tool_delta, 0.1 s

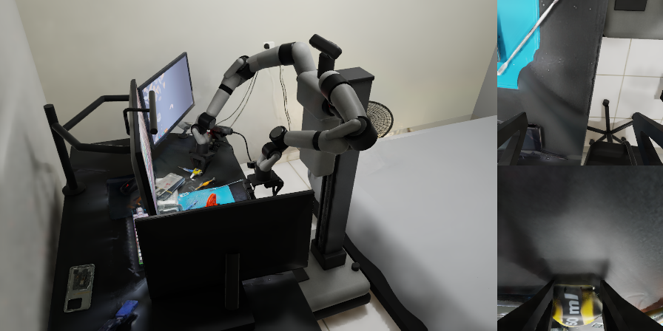R -222 1060 1510, -14 96 -25, 88 0 -48, 38. L 52 935 1163, -1 100 -1, 93 1 37, 89. Camera 1070, 0 56 83, 100 0 0

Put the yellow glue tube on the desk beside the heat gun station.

R500500500500500500462
